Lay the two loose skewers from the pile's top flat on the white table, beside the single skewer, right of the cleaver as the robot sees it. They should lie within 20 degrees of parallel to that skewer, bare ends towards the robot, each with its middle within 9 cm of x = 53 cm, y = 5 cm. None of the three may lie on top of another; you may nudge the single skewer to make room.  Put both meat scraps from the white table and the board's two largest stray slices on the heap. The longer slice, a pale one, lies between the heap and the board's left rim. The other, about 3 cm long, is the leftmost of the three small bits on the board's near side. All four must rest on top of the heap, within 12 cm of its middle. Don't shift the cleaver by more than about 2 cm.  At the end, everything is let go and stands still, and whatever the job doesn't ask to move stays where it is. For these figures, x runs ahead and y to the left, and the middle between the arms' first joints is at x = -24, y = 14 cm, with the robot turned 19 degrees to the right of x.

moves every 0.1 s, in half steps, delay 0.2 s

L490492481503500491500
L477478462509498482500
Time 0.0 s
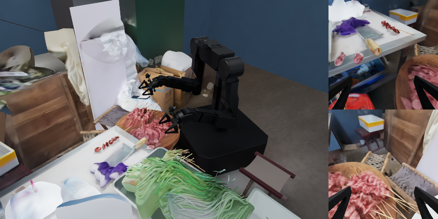C534 R456729645412535467465501594099e562742696 L496727534412533466465503593099e608741565

L468460446509496480487
L473468446511494476487
L478484454514494473483
L478488456515494471490
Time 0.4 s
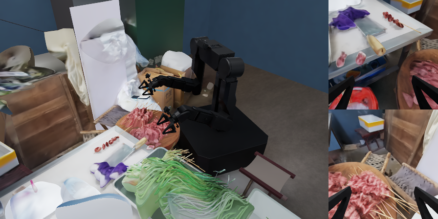C534 R456729645412535467465501594099e562742696 L493725529420550468465503594089e599740558

L476486453514494473485
L476488455515494471490
L480496456515494469485
L476496460515496471490
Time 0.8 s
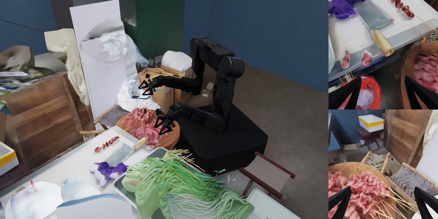C534 R456729645412535467465501594099e562742696 L489724522435571473463502593067e585734547

L478502460515496469487e493368313
L480506455508498465492e497334297
L495512432493498459500
L483516464506498470500
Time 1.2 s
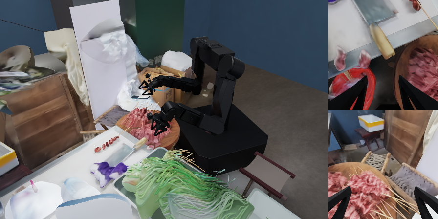C534 R456729645412535467465501594099e562742696 L485724517452586485461494592048e577720528

L480524491508498477500e462430465
L493524483502498484500e480448474
L499514472499496491500
L497512486502498494500
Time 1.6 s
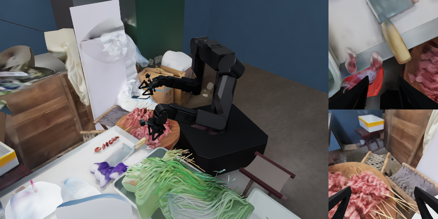C534 R456729645412535467465501594099e562742696 L482727511470594488460499592046e573700511

L492516497
L491512497501500496500e488466485
L491512501501500496500e485458482
L498502487493498495500
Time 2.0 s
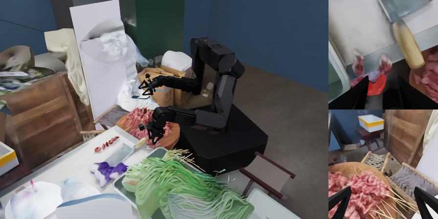C534 R456729645412535467465501594099e562742696 L482730508473596489459499591046e572696509

L500502487
hold
hold
L497498503
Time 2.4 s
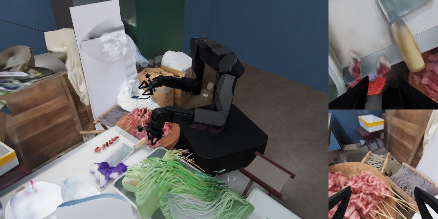C534 R456729645412535467465501594099e562742696 L482732507475596488458501591046e570692507

hold
L497498501
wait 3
L496514501
L492532499
L496546501
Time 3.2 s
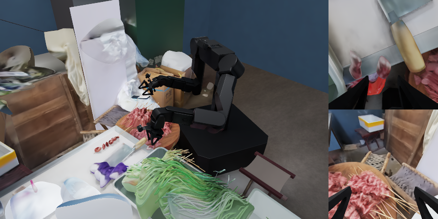C534 R456729645412535467465501594099e562742696 L481732507475596487458501591046e570692507

L495552507e490498503
L499552508504502495500e492492499
L506540496498502493500
L499514491
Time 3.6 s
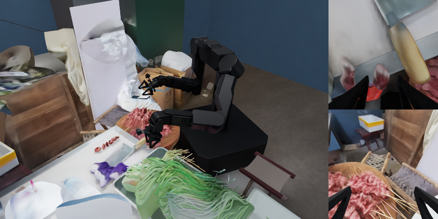C534 R456729645412535467465501594099e562742696 L479739507474596489458499591046e569692508

L499510497
L503508499500500500495
L502508501502500501495e499492496
L504508501503500499492e499492496
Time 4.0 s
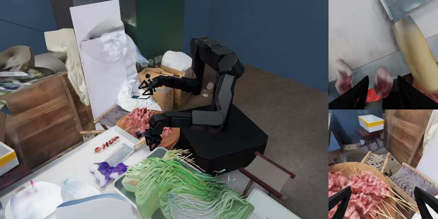C534 R456729645412535467465501594099e562742696 L479742506475596487458501591045e568692508

L506510502499502496492
L504508499499500497492
L504506501501500498492
L503506503501500498492
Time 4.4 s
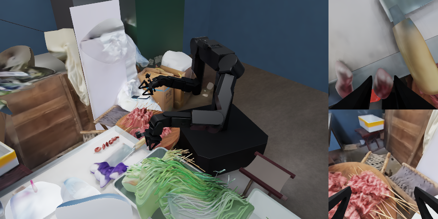C534 R456729645412535467465501594099e562742696 L479742506474596488458500591033e568691507

L503506503501500498492
L503506503501500498492
L504506501500500500492
L502504501500500500495
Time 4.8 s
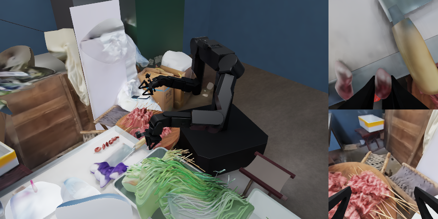C534 R456729645412535467465501594099e562742696 L479742506474596488459500591024e568691507

L504506501501500498495
L502488501501500498506
L501470498
L492446497
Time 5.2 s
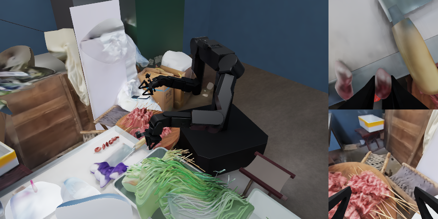C534 R456729645412535467465501594099e562742696 L479742506475596488458500591024e568690507

L487426489
L481432487497500509500e495458483
L484454492497500509500e498468489
L495478496
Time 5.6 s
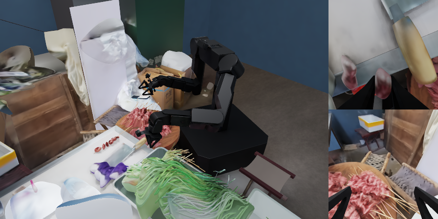C534 R456729645412535467465501594099e562742696 L479737506478597489458501591024e567688506

L492482499
L492480497
L492480497
L494484498
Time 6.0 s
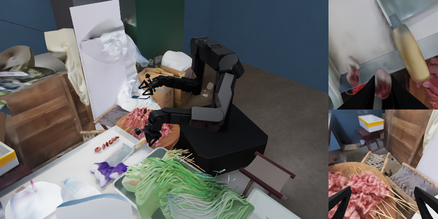C534 R456729645412535467465501594099e562742696 L479735506477597489458501591024e567685505

L495486496
L495488496
L495492496
L497496497
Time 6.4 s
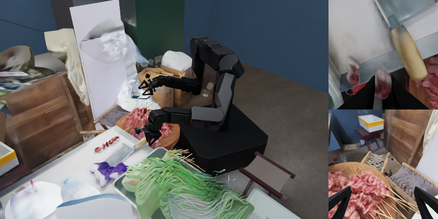C534 R456729645412535467465501594099e562742696 L479734506477597488458501591024e567685505

hold
hold
hold
hold
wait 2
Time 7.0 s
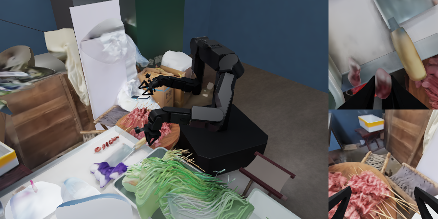C534 R456729645412535467465501594099e562742696 L478733506476596488458501591024e567685505

hold
L513494528
L525488556
L519490558502508501500
L519506564503510499500e499488496
L524510570501506496500e493484495
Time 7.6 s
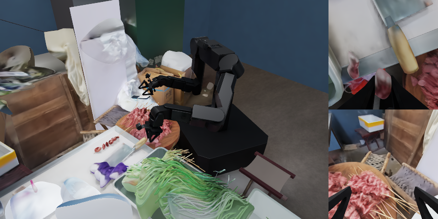C534 R456729645412535467465501594099e562742696 L480729510474596487457500590024e567684504

L525506579496510494500
L511500559499510497500
L507508564501510498500
L508514577503508499500e471486509
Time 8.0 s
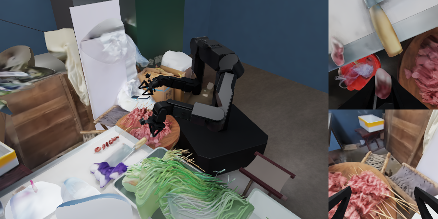C534 R456729645412535467465501594099e562742696 L484729520475596487458501591024e567683504

L506518600503512499500e462484512
L507510568497512497500
L503512569501512498500
L508520573501508496500
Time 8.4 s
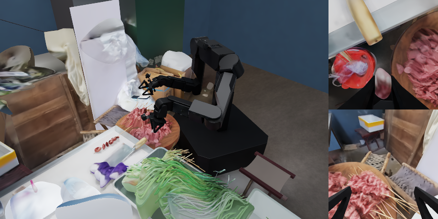C534 R456729645412535467465501594099e562742696 L485730532474596489460500592024e563681505

L507524594501510496500e453498525
L506522572501510496500e460488517
L506518566499512496500
L504522565499506497500
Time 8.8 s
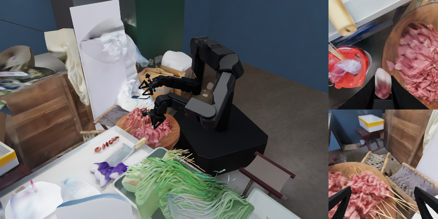C534 R456729645412535467465501594099e562742696 L485733544474596490463500593024e557682509

L506532589501512496500
L505526574503512497500
L507530562501508496500e466506528
L509540563499506496500e462510535
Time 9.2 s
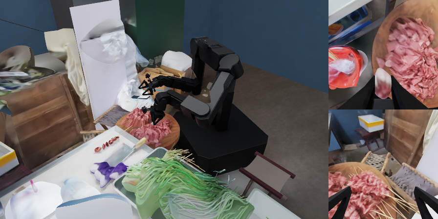C534 R456729645412535467465501594099e562742696 L483734555473596491467500594024e550682513

L508542584498510493500
L500526564501508498500
L506536555499508496500
L508550550498504495500
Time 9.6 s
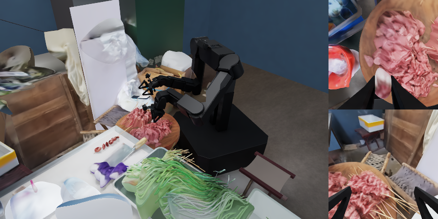C534 R456729645412535467465501594099e562742696 L483738567472596492470499595024e544685519

L508560573500506494500
L511546559502506494500
L508548543499504496500
L503558539
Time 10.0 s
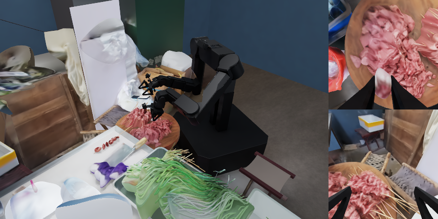C534 R456729645412535467465501594099e562742696 L482744578472596494473499596024e539689527

L508572556498502493500
L513554552501504492500
L511548529498502493500
L505548515
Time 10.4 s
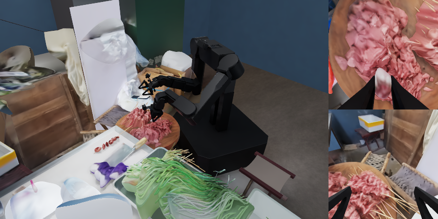C534 R456729645412535467465501594099e562742696 L481752585472596494474499596024e537696534

L510554519e511542527
L513548528e511542527
L515538524505500493500
L505526515
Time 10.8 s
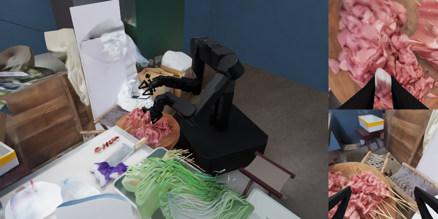C534 R456729645412535467465501594099e562742696 L481759587471595491475501597024e538700538

L503522510
L510528514
L511528517
L509526516
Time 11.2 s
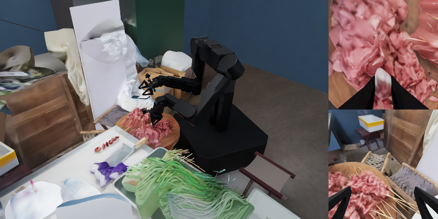C534 R456729645412535467465501594099e562742696 L480763588472596491475501597024e539704539

L508522513
L510516512503500497517
L510512512503500497516
L510510512501500496510
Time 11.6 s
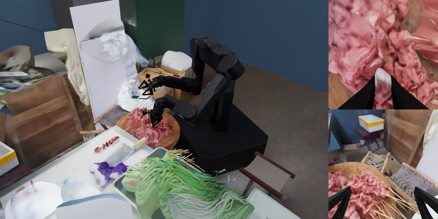C534 R456729645412535467465501594099e562742696 L480765588472596492475501597027e539705541

L510510512
L510510514
L509510512
L507508505
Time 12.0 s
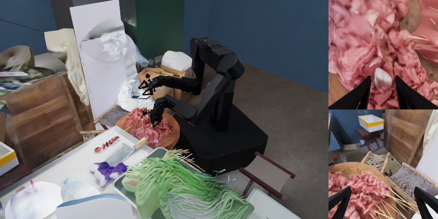C534 R456729645412535467465501594099e562742696 L481766589472596492475501597039e540706541

L504504501
hold
hold
hold
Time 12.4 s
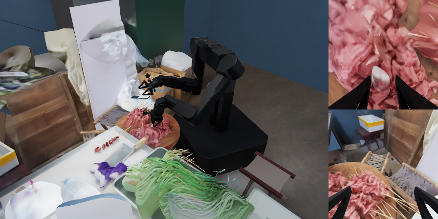C534 R456729645412535467465501594099e562742696 L481766590473596492474500597039e540706541

hold
L503466492
L504428484
L496392458495496502500
L492382429489488502500
L500398413485488501506
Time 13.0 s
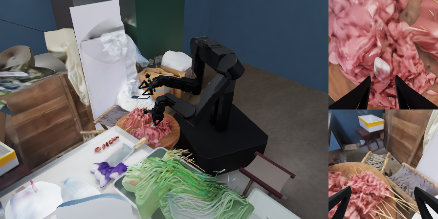C534 R456729645412535467465501594099e562742696 L484760589477597492472502596039e538701539

L505410408484488498506
L509422399482486496508
L506426394482484496505
L505440404484484496507
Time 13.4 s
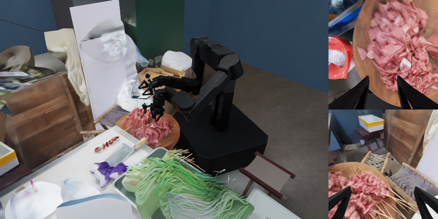C534 R456729645412535467465501594099e562742696 L485742573482596480462512592046e533682530

L504452418486488497505e508420467
L507462428489488496500e507426475
L497464444490494503500
L501466443492492499505
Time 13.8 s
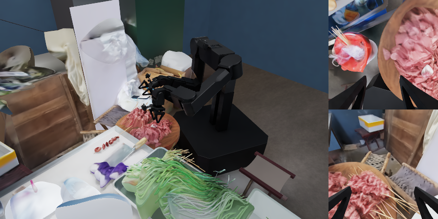C534 R456729645412535467465501594099e562742696 L487732556491595471453522586053e534667523

L505470434490490498505
L501462420486486497500
L502470437492488499500e511446487
L500474436489490500505e510448489
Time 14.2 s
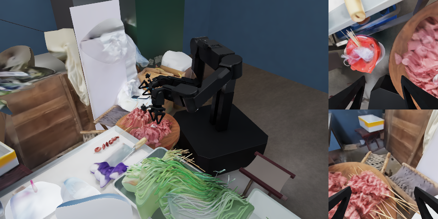C534 R456729645412535467465501594099e562742696 L488727546494593465449528582057e535658520

L497466427487490500505
L501464415488486498500
L502474430490486498500
L502480435492488499500
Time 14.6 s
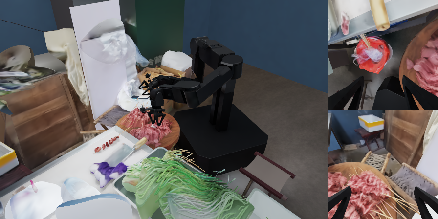C534 R456729645412535467465501594099e562742696 L488723535499591459445534576062e537650518

L502480430492490497500
L504474412488484498500e516458491
L502476430491486501500e510462497
L495478432489492500500
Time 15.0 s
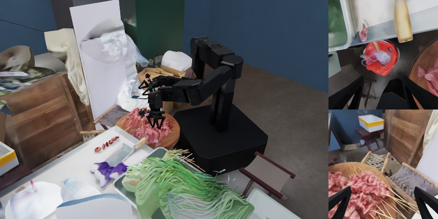C534 R456729645412535467465501594099e562742696 L489721523505589455441540570062e539645516

L501486426492490497500
L507488409490486498500
L504484429491488501500
L503494437494490500500
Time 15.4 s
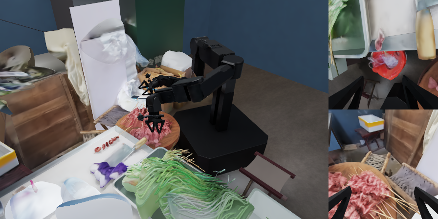C534 R456729645412535467465501594099e562742696 L489719511510586450438545565062e540641516

L500504441496494501500
L503508437496492501500
L510512444496492499500
L507508456496494501500
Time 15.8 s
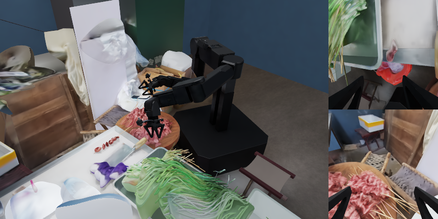C534 R456729645412535467465501594099e562742696 L488719501513585448436547560062e541641515

L506508466
L508512473
L508512477
L505508481
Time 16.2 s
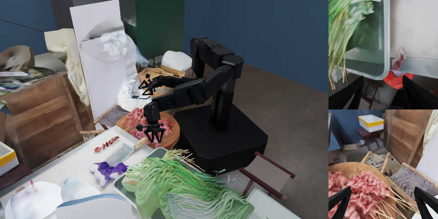C534 R456729645412535467465501594099e562742696 L489722495515584447434548558062e542644514

L502504482
L500504481
L500506481
L502502484
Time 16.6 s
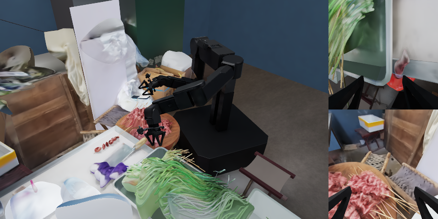C534 R456729645412535467465501594099e562742696 L490725493515583447435549558062e542646514

L502498488
L499494491
L499492491
L499494491
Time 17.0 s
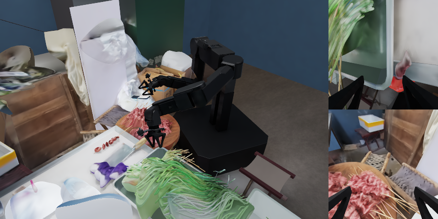C534 R456729645412535467465501594099e562742696 L490726491516583447435549557062e542647513

L500496494
L499496496
hold
hold
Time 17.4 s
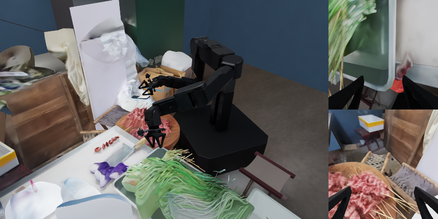C534 R456729645412535467465501594099e562742696 L490726490515583447434549557062e543647513

L513512494496500494500
L527526491491502488500
L530544481491500488500
L528556474493500489500
L520546473495500492500
